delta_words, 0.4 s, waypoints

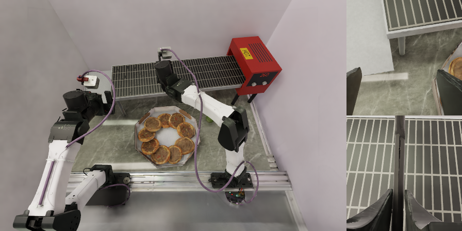R -48 564 592, -19 28 94, 98 2 19, 14. L -301 568 405, 3 43 90, 100 0 -3, 81. Camera 856, 1 86 51, 100 -1 0

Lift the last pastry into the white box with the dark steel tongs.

R right 15 down 31 away 5 tipnear 1 cw 3 tipright 2 close 14 L right 0 tipaway 0 close 1
